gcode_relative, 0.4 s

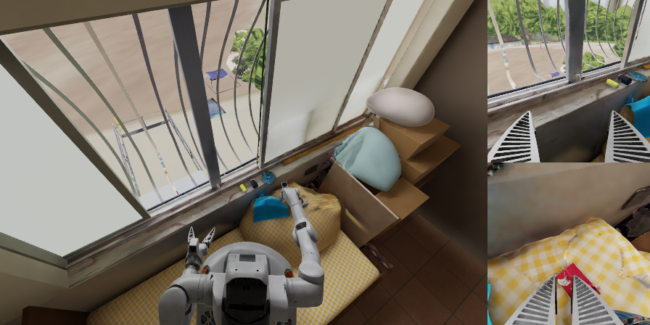R 711 -283 287, 47 -12 -87, 7 -98 18, 23. L 336 258 536, 92 1 -38, 1 -100 1, 119. Camera -104 -6 1675, 64 3 -77, 4 -100 -1

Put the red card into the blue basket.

T1 G91 G1 X-1.7 Y0.4 Z-11.9 A0.4 B-0.2 C-0.2 S14.4
